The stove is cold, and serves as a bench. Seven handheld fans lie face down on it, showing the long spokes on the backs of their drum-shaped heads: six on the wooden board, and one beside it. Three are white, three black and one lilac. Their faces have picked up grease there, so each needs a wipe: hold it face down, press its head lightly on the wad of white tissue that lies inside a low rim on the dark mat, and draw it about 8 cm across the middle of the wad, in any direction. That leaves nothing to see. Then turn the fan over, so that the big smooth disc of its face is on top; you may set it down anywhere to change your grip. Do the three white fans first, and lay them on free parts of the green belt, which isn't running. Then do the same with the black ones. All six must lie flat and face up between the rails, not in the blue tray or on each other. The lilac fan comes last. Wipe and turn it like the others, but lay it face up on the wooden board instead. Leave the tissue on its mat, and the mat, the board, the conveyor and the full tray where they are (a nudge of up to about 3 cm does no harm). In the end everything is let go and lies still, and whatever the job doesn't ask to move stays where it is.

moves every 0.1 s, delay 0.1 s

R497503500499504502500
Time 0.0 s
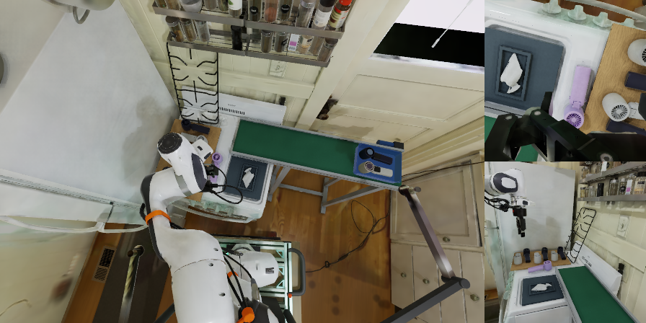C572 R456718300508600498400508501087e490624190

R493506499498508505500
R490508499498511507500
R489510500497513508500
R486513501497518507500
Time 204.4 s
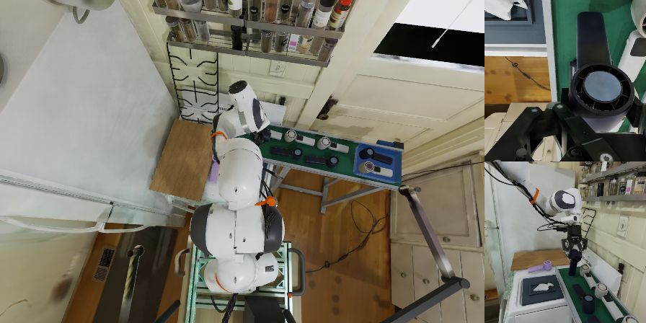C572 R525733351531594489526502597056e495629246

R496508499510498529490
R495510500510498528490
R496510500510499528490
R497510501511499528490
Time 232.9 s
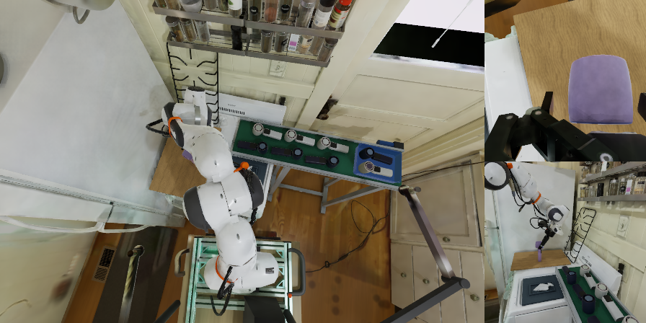C572 R431749336476584452413503549086e486642265

R499490496499499503500
R500494497
R500497497
R500498497
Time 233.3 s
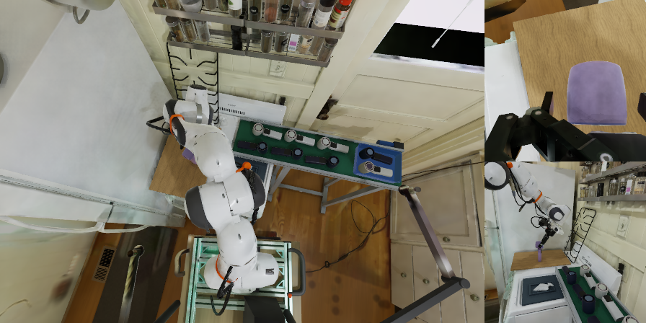C572 R431747335473582450412500548086e486642265

R500499497
R501500498
R501501498
R502501498
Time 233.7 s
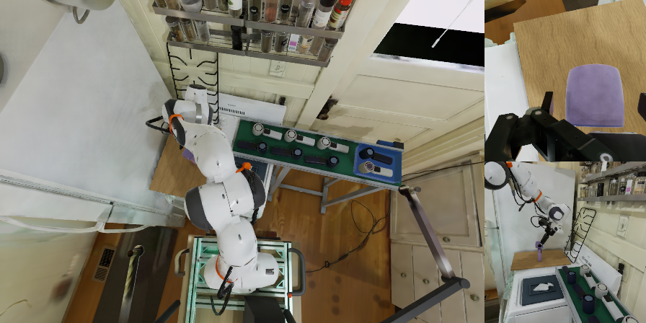C572 R430746335473582450412500547086e486642265

R502502498
R501501499
hold
hold
hold
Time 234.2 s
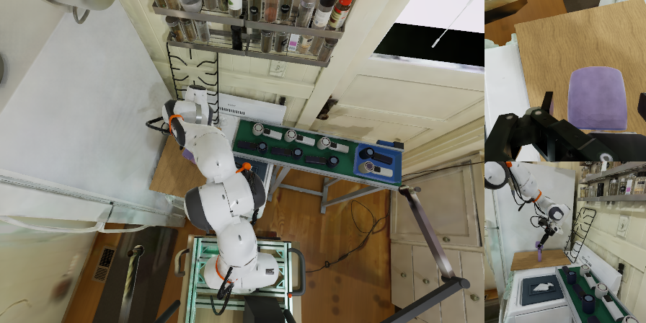C572 R430746334473582450412500547086e486642265

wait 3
R501501501501501499460
R500501501501501500460
R500501501500501500460
R500501500500500500460
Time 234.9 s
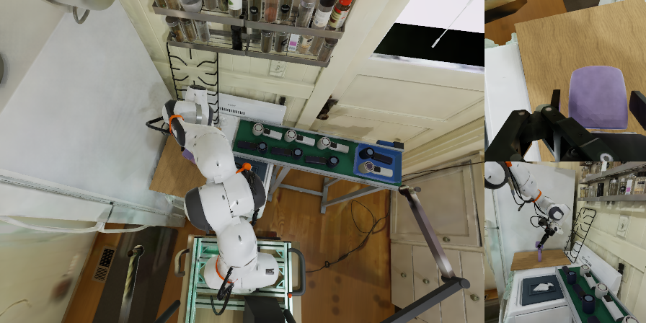C572 R431746334473583450412500548062e487641265

R499501500500500500460
R499501500500500500460
R499501500500500500460
R499501500500500500460
